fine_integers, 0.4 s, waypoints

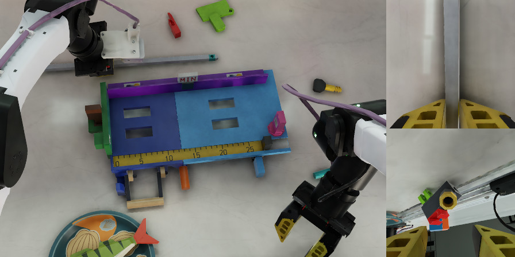R 141 -201 82, -54 40 -74, -66 -75 8, 39. L 525 129 14, 21 -24 -95, -98 -7 -20, 11. Camera 3 2 859, 40 -5 -91, -3 -100 4
14061,-20068,8168,-25739,10240,10348,3866,52463,12949,1430,22191,-21210,4989,1092

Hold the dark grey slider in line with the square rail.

12527,-18657,5851,-25824,10335,10322,3784,52505,12938,1433,22090,-21241,4919,0
